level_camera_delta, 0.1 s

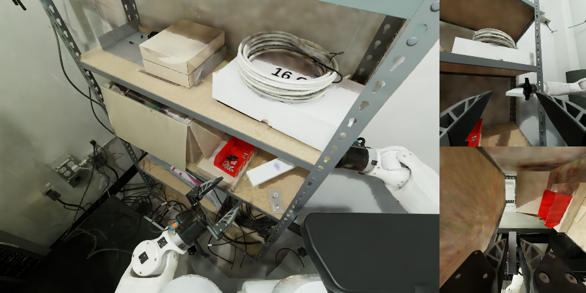R 270 532 396, -97 -1 25, -1 100 1, 10. L 26 526 256, 76 -35 55, 58 -2 -82, 78. Camera 800, 0 79 61, 100 0 0

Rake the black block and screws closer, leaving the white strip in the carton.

R491499500500494499490 L499496497502503499500
